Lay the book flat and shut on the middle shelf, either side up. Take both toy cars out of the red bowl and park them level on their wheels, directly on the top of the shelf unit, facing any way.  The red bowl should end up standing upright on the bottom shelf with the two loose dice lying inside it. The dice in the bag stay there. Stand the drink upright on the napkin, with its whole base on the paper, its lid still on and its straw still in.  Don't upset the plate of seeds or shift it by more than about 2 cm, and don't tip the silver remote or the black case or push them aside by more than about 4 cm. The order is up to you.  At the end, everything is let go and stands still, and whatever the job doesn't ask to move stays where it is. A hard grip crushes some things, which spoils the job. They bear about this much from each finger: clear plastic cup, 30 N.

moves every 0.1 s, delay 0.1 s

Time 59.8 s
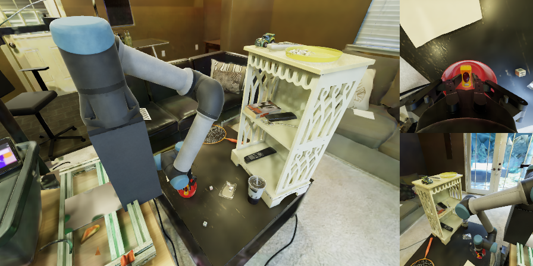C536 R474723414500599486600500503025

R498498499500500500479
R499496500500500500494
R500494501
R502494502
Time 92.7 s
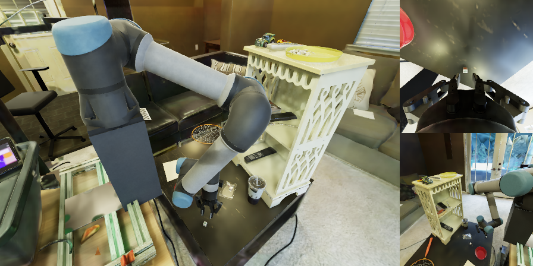C536 R504711367490596473593499463034

R493532493500506501500
R490534493500505501500
R489531494500503501500
R488527495
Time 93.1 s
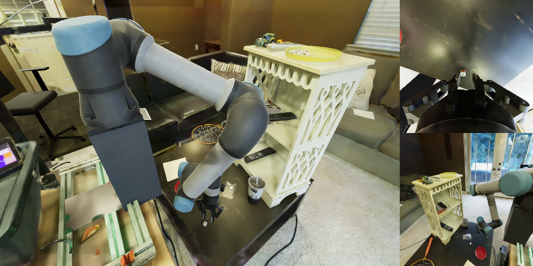C536 R505717365490596473591498459034

R489520496
R489514498
R489510499
R490507500
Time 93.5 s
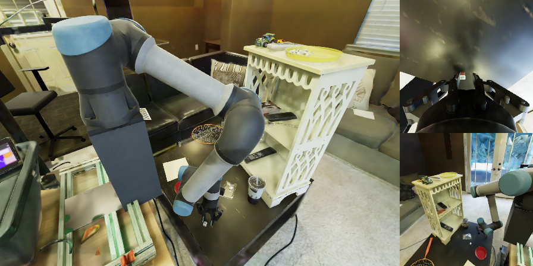C536 R505721364490596473591498458034

R490506500
R490505500
R490505501
R491504501
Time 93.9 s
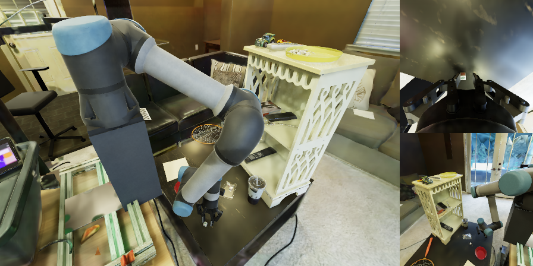C536 R504722364489596473591498458034

R492503501
R495502500
R498500500
hold
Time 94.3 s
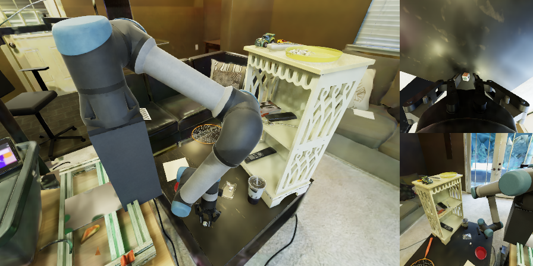C536 R502723364488596473591499458034

R502499500
R502499500
R502499500
R502499500
R502499500
R502499500
R502499500
R502499500
R502499500
R503499500
R503499500
R503499499
R503499499
R502499499
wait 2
R501500500500500500466
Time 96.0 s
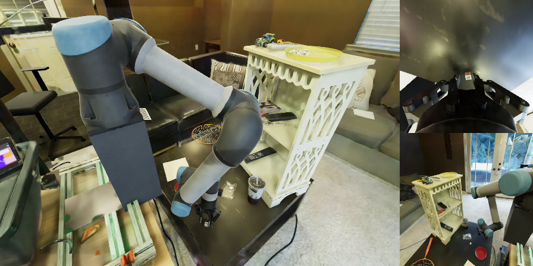C536 R502723364488596473591499458034

R500500500500500500466
R500500500500500500466
hold
R500501500500500501478
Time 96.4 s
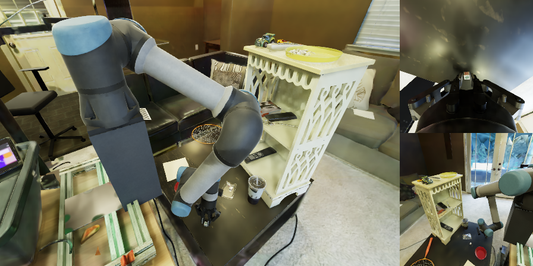C536 R502723364488596473591499458018

R500501500500500501485
R500501500500500501485
R500500500500500500485
hold
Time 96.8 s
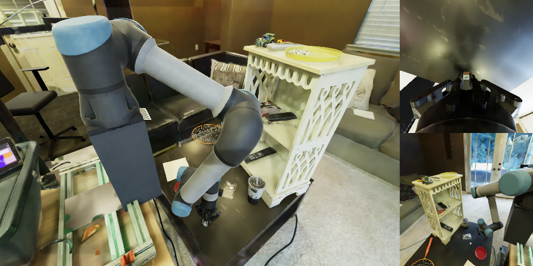C536 R502723364488596473591500458015

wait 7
R498501500
R498501501
R498501501
R498501501
R498501500
R498501500
R498501500
R498501500
hold
hold
hold
R498495503
R497490505
R494475512
R493461517
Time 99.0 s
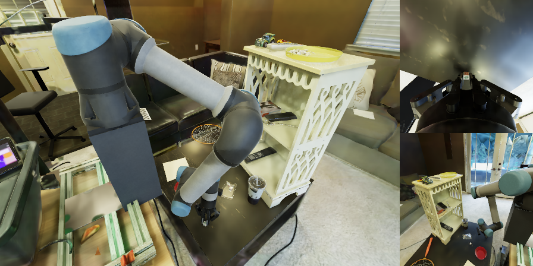C536 R501722365488596473591500458015

R490453530501503499490
R487449541501505498490
R480457558503511497490
R474467572504516495490
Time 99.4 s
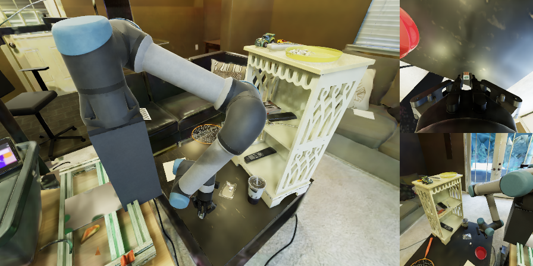C536 R497713371487596474590501456015

R469479583505520494490
R465488590506523494490
R465493589506523494490
R466496586506523495490
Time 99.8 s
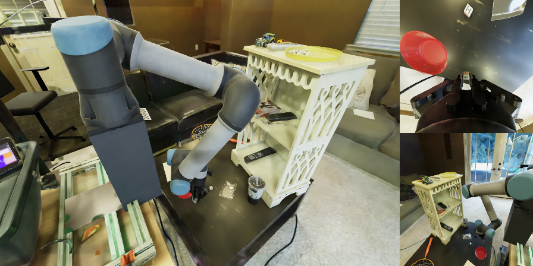C536 R488708389487597480582500443015

R471497576506520495490
R475498567505518496490
R483498552504513496490
R490498540503510497490
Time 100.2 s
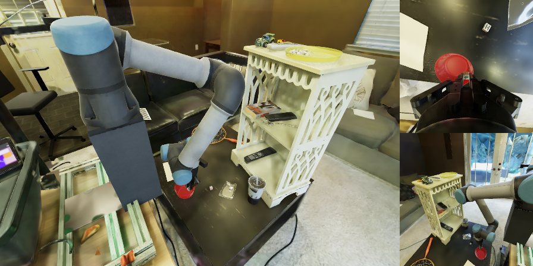C536 R479708407487598486571500430015

R497497527502506497490
R502497518502504498490
R506496512
R508496508
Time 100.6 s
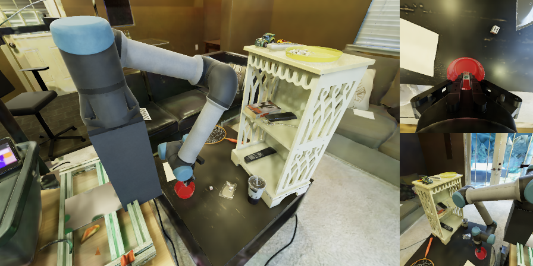C536 R475709414487599489566500425015

R509496507
R509496506
R509497505
R507497504
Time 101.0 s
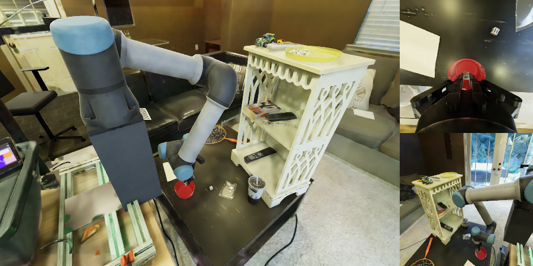C536 R476708415488599490566500425015

R504498502
hold
hold
R498501499
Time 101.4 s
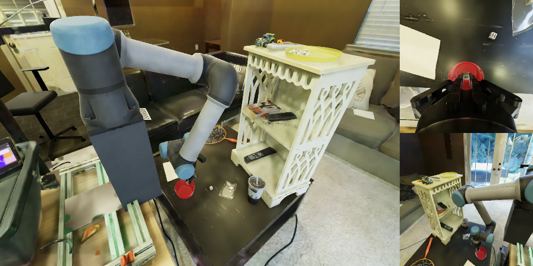C536 R478707416489599490566500425015

R497501498
R497501498
R497501498
R497501499
R497501499
R497501499
R498501499
R498501498
R498501498
R498501499
R498501499
R498501499
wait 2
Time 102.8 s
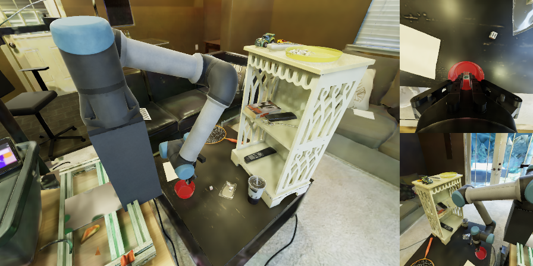C536 R477708416488599490566500425015

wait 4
R501505500
R500509499
R498519498
R497528497
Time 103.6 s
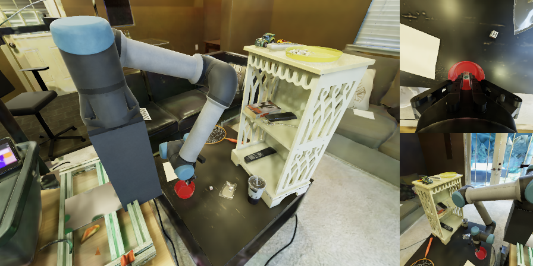C536 R477709416488599490566500425015

R496533496
R496536496
R497531497
R497526497
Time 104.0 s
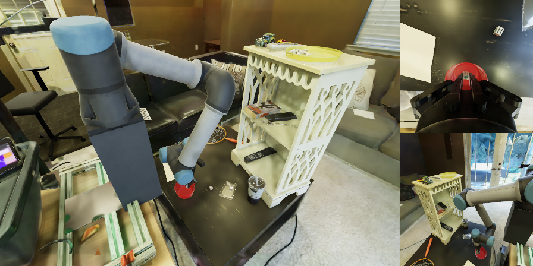C536 R476716415488599490566500425015

R498517498
R499510499
R500505499500500500515
R500502500500500500515
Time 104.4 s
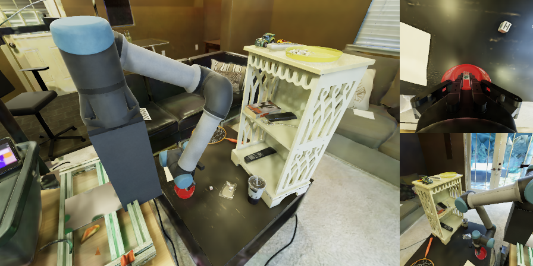C536 R476721414488599490566500425015

R500501500500500500515
R500501500500500500515
R500500500500500500511
hold
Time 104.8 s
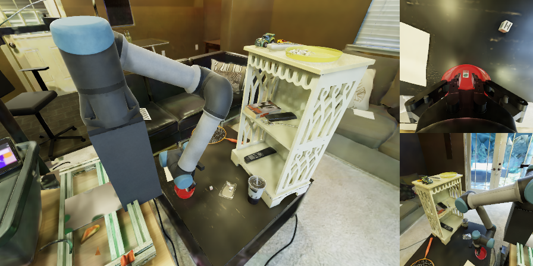C536 R476721414488599490566500425030

hold
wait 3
R501494500500500500505
R502488501500500500505
R504473503500500500505
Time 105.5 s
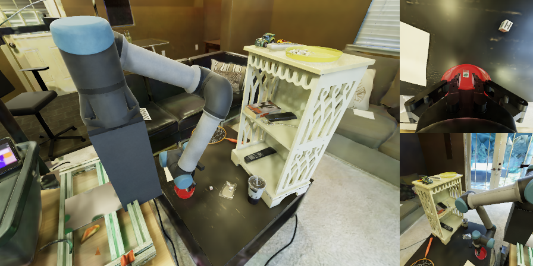C536 R475721414488599490566500425030

R509458506500500499505
R522452508501504497500
R534450509502508495500
R557460510505516492500
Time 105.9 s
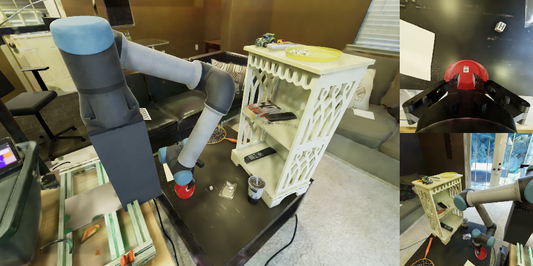C536 R475714414488599489565500424035

R576471509507524489500
R587484509507526488500
R591495508507526488500
R583504508506520490500
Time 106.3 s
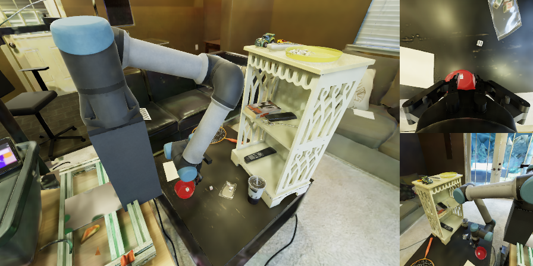C536 R489707416493600495552499415035

R574511508504514493500
R558512507503508495500
R545511506502504497500
R531507505501502498500
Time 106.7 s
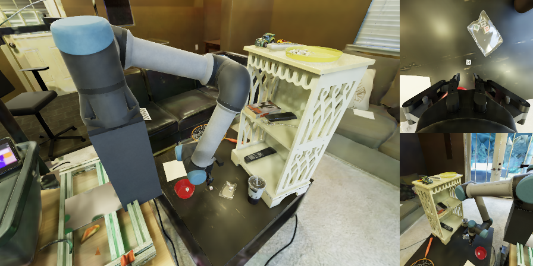C536 R505709417498600499540500408035

R520504504
R512501503
R508500502
R506499502
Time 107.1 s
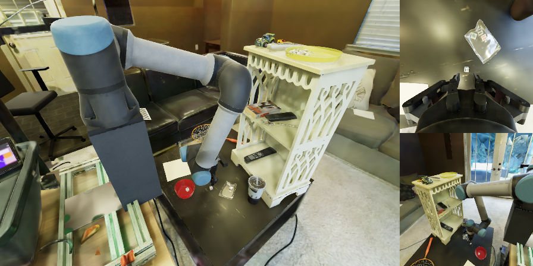C536 R510711418499600499539500408035

R505499501
R504498501
R503498501
R503498501
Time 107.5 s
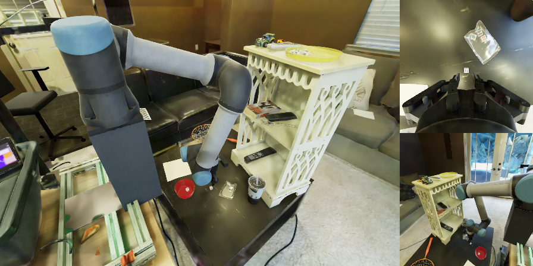C536 R511711418499600500539500408035

R502498501
R502498501
hold
hold
hold
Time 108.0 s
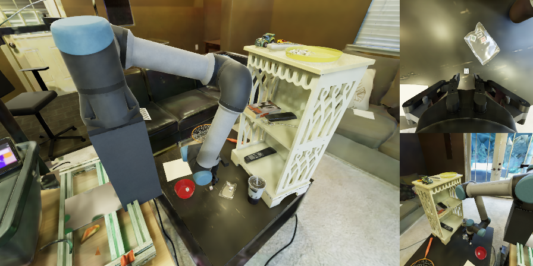C536 R512711418500600500539500408035

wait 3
R499507500500502500500
R499512500500504500500
R499521500500507500500
R496530499500508500500
R494534498500507501500
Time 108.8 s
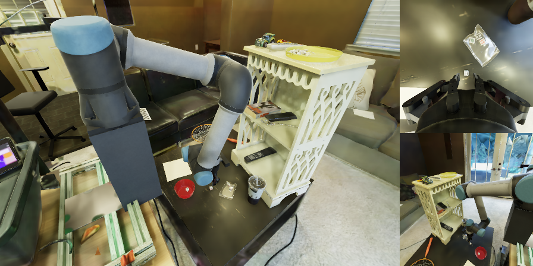C536 R513712418501600500536500407035

R492536498500505501500
R491533498500503501500
R490530497
R490523497
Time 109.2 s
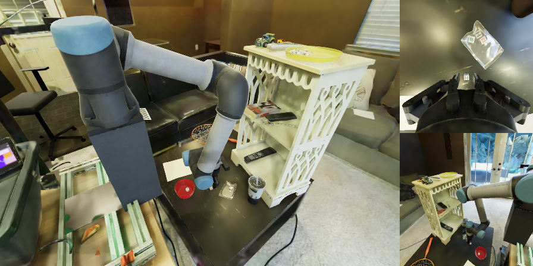C536 R514719419502600500531500405035

R490516497
R490512497
R490508497
R490507497
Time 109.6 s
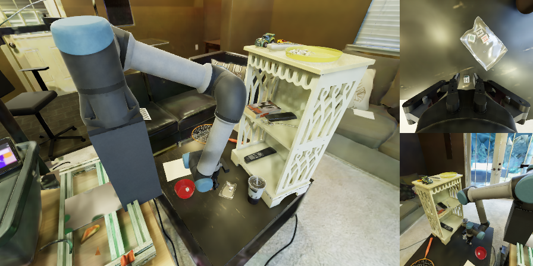C536 R514722419502600501531500405035

R490506496
R490506497
R493504497
R495503498
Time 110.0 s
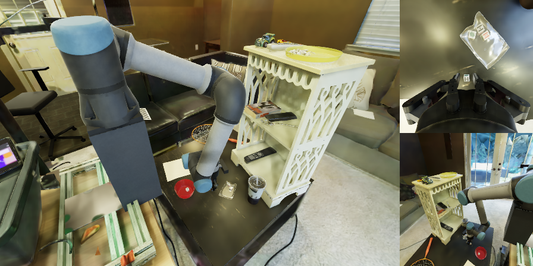C536 R512723418501600500531500405035

R498501499
hold
R502499501
R503498501
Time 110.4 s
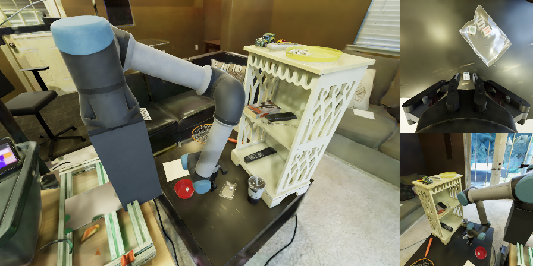C536 R511724418500600500531500405035

R503498501
R503499501
R503499501
R503499501
R503499501
R503499501
R503499501
R503499501
R502499501
R502498501
R502498501
R502499500
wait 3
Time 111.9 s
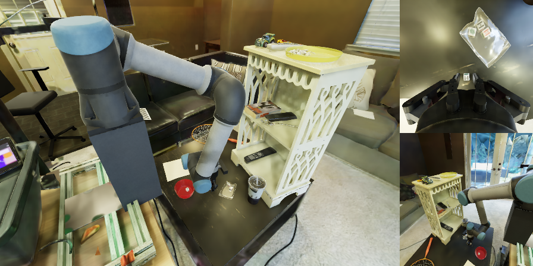C536 R512724418500600500531500405035

R499500500500500500465
R499500500500500500465
R499500500500500500465
hold
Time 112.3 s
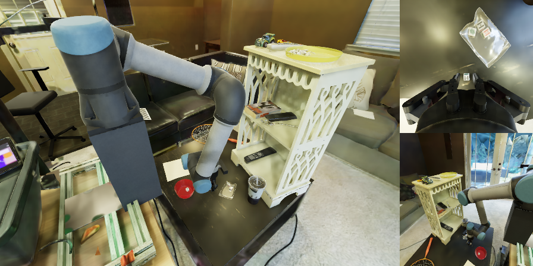C536 R512724418501600500531500405029

R499500500500500501477
R500500500500500501486
R500500500500500501486
R500500500500500500486
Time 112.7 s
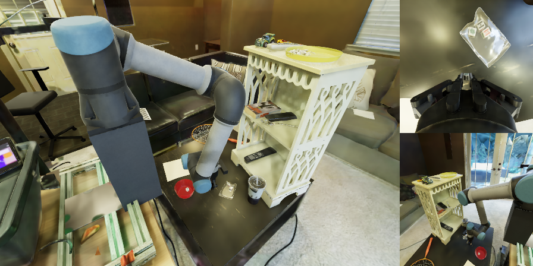C536 R511724418500600500531500405015

hold
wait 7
R497495499
R495490499
R490476498
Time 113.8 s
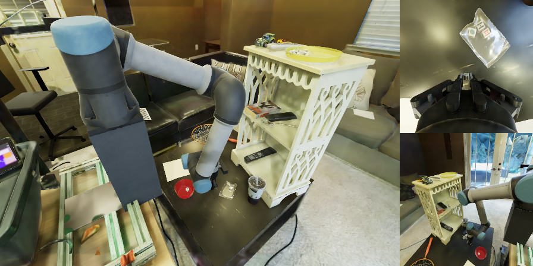C536 R511723418500600500531500405015

R487462498
R477455497499497501490
R468451496499494502490
R449460493497486505490
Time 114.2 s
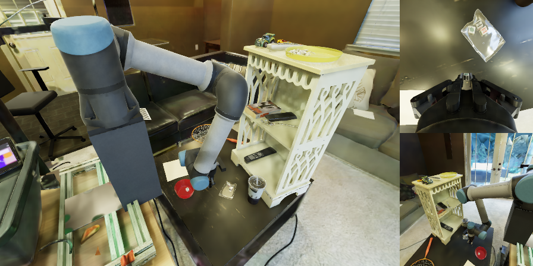C536 R508716417500600500531500405015

R432469490496479507490
R423481488495475508490
R419490487495472509490
R426495488495474509490
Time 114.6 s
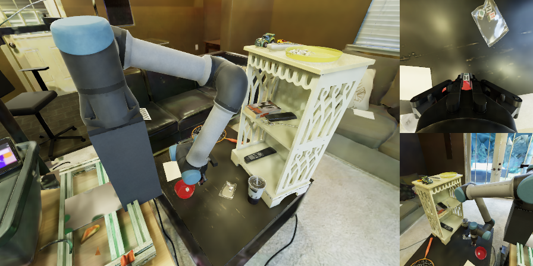C536 R493708415495600497545499411015

R432500488495477508490
R445502490496482507490
R456503491497487505490
R469503493498491504490
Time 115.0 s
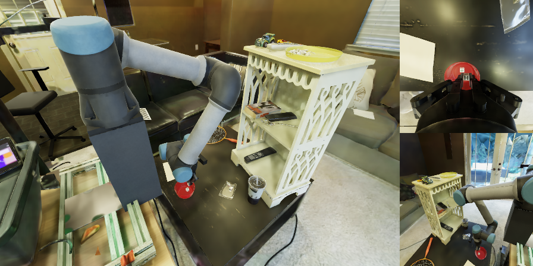C536 R479707413491599492561499421015

R479503495499495503490
R485503496499497502490
R489502496
R490502496
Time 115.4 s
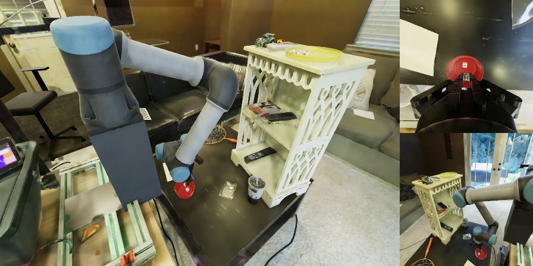C536 R475707412490599490566499424015

R491502496
R492502497
R494502498
R497501499
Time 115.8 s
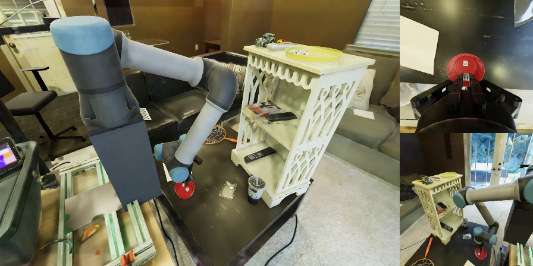C536 R473707412489599490566500425015

hold
hold
hold
hold
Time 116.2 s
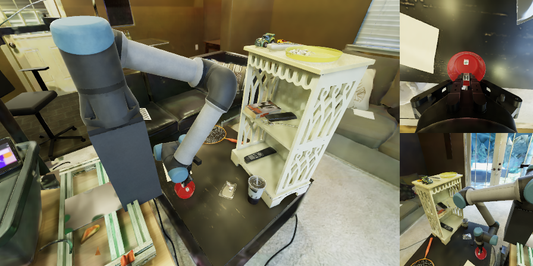C536 R472708411488599489566500425015

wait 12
R501505500
R501510500
R499520499
R496529497
R492535495
R490538493
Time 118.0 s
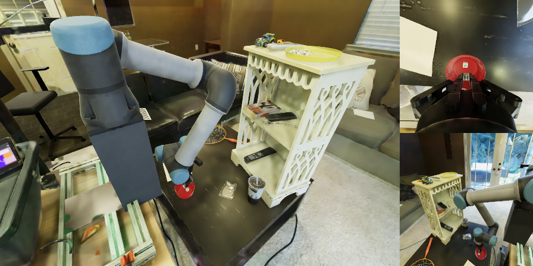C536 R474711412489599490566499425015

R489533493
R489528493
R490520494
R490513495
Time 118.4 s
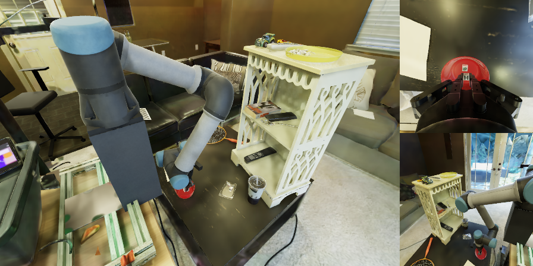C536 R473719412490599490566499425015

R491508495499500502515
R491505495499500502515
R491504495499500502515
R491503495500500501515
